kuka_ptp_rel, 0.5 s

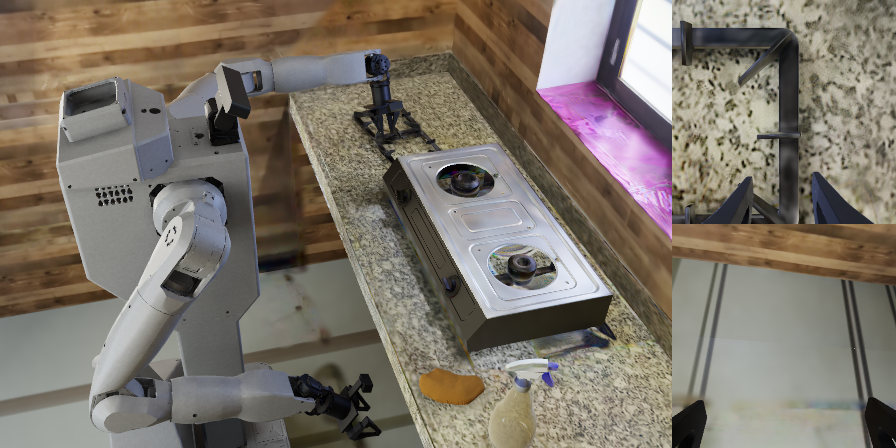R joints 38 -10 -5 116 -2 -28 -1, 362 -313 -236, 78 -9 -62, 1 -99 16, 89. L joints 62 67 -59 -74 12 12 86, 632 480 85, 7 -39 -92, -99 -16 0, 33. Torso joints -415. Base. Camera -5 -1420 1361, 19 75 -64, 97 -24 0

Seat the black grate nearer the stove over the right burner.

L: PTP_REL {A1 -1.37, A2 -0.36, A3 -2.28, A4 -1.62, A5 -4.28, A6 1.48, A7 -3.53}
L: GRIP(33.4)
